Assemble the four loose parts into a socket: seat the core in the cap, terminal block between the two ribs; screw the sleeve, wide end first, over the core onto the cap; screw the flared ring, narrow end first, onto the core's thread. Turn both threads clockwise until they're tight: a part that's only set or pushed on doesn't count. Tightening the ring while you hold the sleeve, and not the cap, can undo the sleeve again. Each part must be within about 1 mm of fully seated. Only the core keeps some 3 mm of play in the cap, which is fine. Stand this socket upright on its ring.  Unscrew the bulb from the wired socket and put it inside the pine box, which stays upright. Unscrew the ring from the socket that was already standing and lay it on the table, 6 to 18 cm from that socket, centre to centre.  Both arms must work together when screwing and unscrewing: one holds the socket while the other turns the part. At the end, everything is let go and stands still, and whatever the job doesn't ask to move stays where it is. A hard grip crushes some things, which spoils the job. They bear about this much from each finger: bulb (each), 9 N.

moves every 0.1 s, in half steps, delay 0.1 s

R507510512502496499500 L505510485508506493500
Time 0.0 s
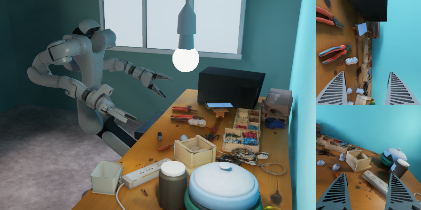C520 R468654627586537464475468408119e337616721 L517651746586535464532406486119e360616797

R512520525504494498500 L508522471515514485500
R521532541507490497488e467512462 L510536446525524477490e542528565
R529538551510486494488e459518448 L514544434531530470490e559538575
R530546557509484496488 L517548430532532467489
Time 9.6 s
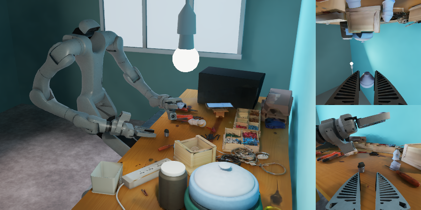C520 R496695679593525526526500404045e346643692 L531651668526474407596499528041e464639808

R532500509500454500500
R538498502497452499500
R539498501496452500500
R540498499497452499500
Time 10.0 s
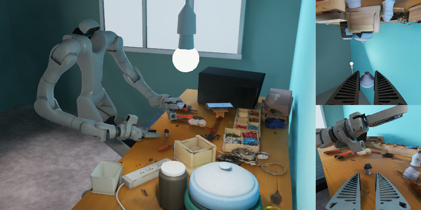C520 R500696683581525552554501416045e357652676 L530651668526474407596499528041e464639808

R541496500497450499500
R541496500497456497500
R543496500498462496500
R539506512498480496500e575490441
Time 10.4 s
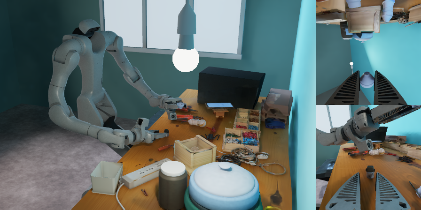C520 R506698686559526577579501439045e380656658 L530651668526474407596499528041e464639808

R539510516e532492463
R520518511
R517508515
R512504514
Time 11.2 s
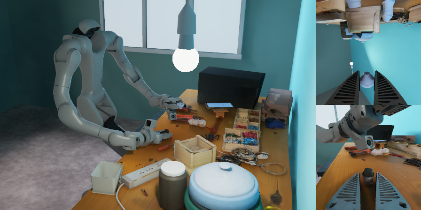C520 R513701692555526580582500443045e389654650 L530651668526474407596499528041e464639808

R502498495
R500498496
R501496497
hold
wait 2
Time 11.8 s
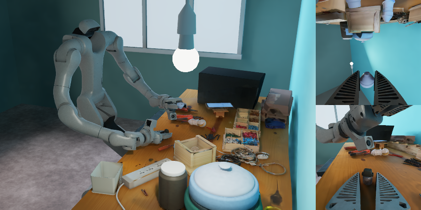C520 R513700692555526580582499443045e389654650 L530651668526474407596499528041e464639808

hold
R500500500501498502476
R500502500501498502476
R500502500500500500492
R499500503500500500493
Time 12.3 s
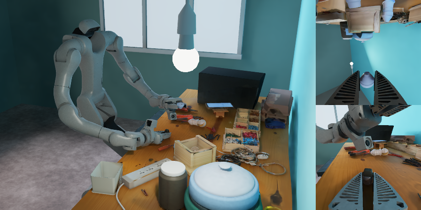C520 R514700691555526580582500443029e390654650 L530651668526474407596499528041e464639808

R497500503500500500493
R496504502
R498504501
hold
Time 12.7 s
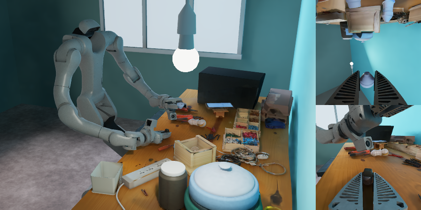C520 R513700691555525580582500443029e389654649 L530651668526474407596499527041e464639808

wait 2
R491476495496498495490 L498500501500504500490
R485452489494496490490 L494500502
R478434479476496467504 L498498505501506502490
R472424475463498446500e423486471 L492500507501510502490
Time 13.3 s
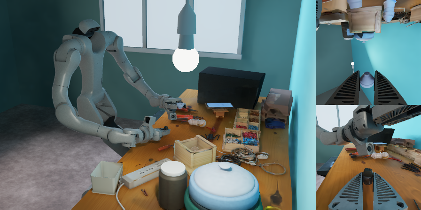C520 R512694690556526579583490445029e385654648 L530651668524474407597499525041e464639807

R466426475453498433490e419486477 L492502506500510500490
R462434475449496428490 L493504505500510500490
R461432479448496426504 L493500505500510500490
R463430478450496425500 L493498505500510500490
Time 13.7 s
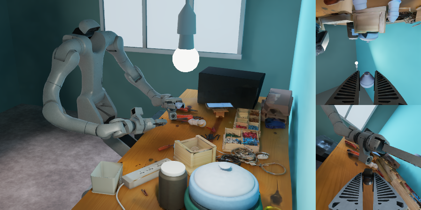C520 R507677681569521569559429462029e371651645 L527651669516474405599499517041e466637807

R463430485451496427490 L492500507501510502490
R469432487450496430490 L494502507501510502490
R477434492447500433490 L493504505501510502490
R485436495445506434504 L493504505501510502490
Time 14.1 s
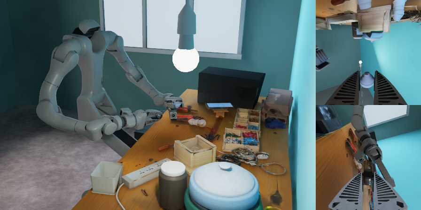C520 R502666676575512565521402494029e367652649 L525650670510473404599499511041e468636807

R493436499440510434500 L492504506501510502490
R498436494433514430490e440494553 L493504505501510502490
R501432493422520426490e413480546 L493502505500510500490
R502430495414524423504e406474549 L493502505500510500490
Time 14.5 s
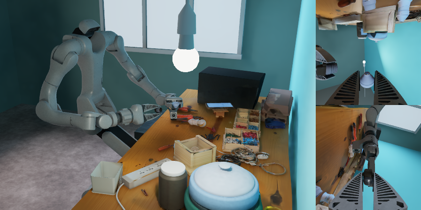C520 R503656673584503554480409536029e361653662 L523651671502474404600499503041e471635806

R500426504412522424500e420474557 L493500503501510502490e524484495
R500426506415522425490e443480556 L493500503501510502490e526482496
R506432504424524430490e474490552 L499494509499508498490
R511440500431524437504 L497494510499508498490
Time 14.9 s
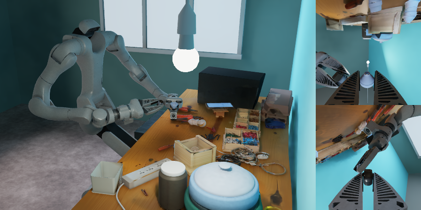C520 R505645673590488542456460581029e352650670 L521651672496474404600499496041e474633804

R525456503446520448500 L492498507500510500490
R537464506460514460490 L493498505501510502490e524484490
R557476513478508477490 L493500503501510502490e528482489
R574486522492504490504e557520481 L499494509499510498490
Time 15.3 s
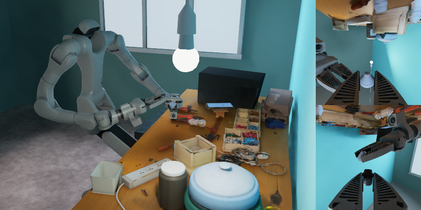C520 R512639675589476539459498591029e357652675 L518652673489474404599500488041e477632803

R561494516e541514473 L501494508499508498490
R538502508497500497490 L499496503
R519506503 L499496503498504501490
R508504499499500498504 L500496504e523480493
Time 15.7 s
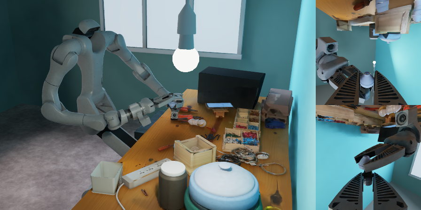C520 R520640678589475539460500592029e363654672 L517652673485474405599500484041e480630801

Re498500479 L514488507e509488501
R503496501500500500490e496500480 L509492505
R503496497 L503498503
R504494498501500497504 L503498503
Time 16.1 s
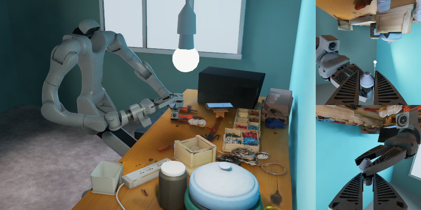C520 R520641678589475539460500592029e363654670 L517651673484473405599500484041e482628800

R503496497
R502494499500500500490
R502494499
R499498498500502500504
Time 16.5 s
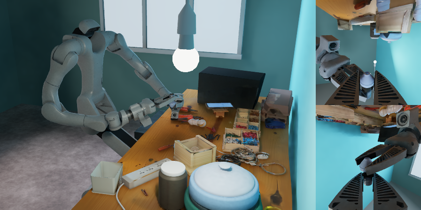C520 R521640678589475539460500592029e364654670 L517651674484473405599500484041e483628800

R499502498
R500502500500500500490
hold
R500500500500500500504
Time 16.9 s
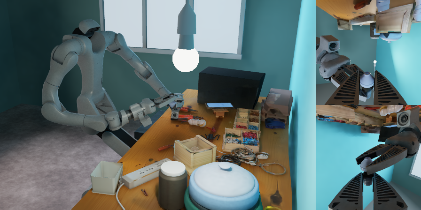C520 R521640678589475538460500592029e364654670 L518651674484473405599500484041e483628800

hold
R500500500500500500490
R500506500
R502512499500500500504
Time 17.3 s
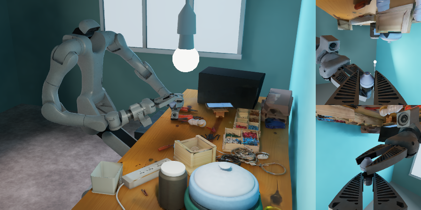C520 R521641678589475538460500592029e364654670 L518651674484473405599500484041e483627800

R502512499
R501510502499500498490e500500478
R502508504e498498473
R501506497500500500504
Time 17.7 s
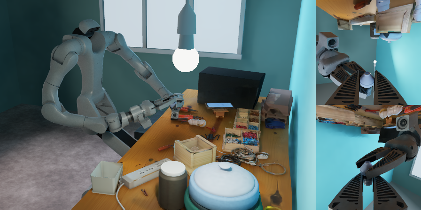C520 R521644678589475538460500592029e364654669 L517651674484473405599500484041e483627800

R502502499
R500500500500500500490
hold
R502498499500500500504e499500487
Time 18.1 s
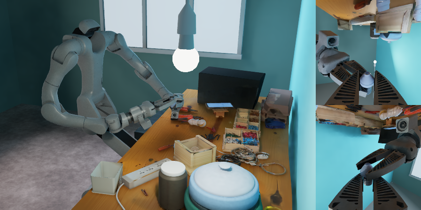C520 R521644678589475538460500592029e363654667 L517651674484473405599500484041e483627800

Re499500487
R500496500499500498490
hold
R502500499500500500504
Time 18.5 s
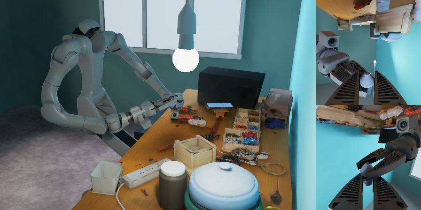C520 R521644678589475538461500592029e363654666 L518651674484473405599500484041e483627800

hold
R500502500500500500490
R500502500500500500514
R500500500500500500509
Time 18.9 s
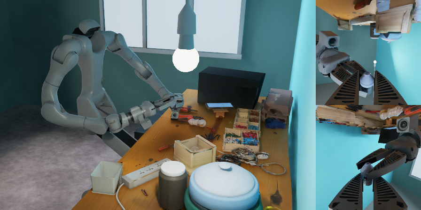C520 R521644678589475538461500592030e363654666 L518651674484473405599500484041e483627800

R500498500500500500505
hold
hold
hold
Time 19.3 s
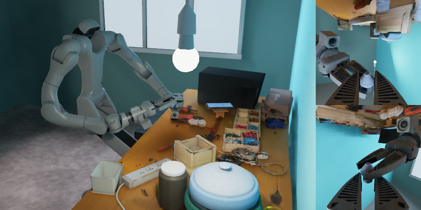C520 R521644678589475538461500592038e362654666 L518651674484473405599500484041e483627800

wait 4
R482496492
R463490485
R458498476514498514500 L500502500
R459506474530496525500 L500504500
R474528478546492539500 L503504501
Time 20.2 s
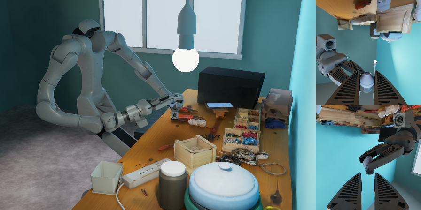C520 R514641673590477536460487591038e356651663 L517651674484473405599500483041e483627800

R492542480558490552500e467480466 L503504501
R502544484564490556500e486488460 L513504499502484499490
R504544488565488558500 L524504496502470499490
R503544486567488557500 L519508499501466502490
